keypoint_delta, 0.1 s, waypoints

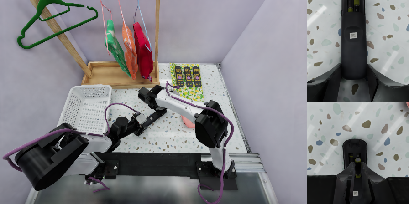R 60 648 292, 42 84 35, 61 2 -79, 9. L -56 685 210, 72 45 53, 60 -1 -80, 47. Camera 703, 0 88 47, 100 0 0

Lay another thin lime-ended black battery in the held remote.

R498499502505500493494501508 L500500500473500537528500463
